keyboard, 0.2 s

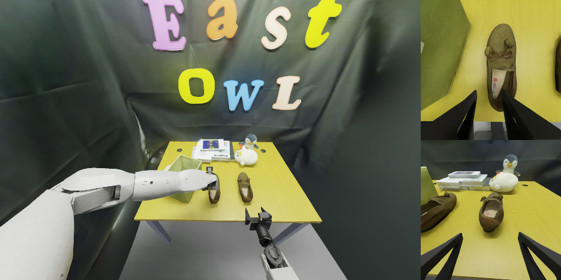R 255 741 291, -4 21 98, 100 0 4, 89. L -5 708 421, 0 92 39, 100 0 0, 40. Base. Camera 847, 0 61 79, 100 0 0

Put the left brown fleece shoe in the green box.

L> d3 f3 s1
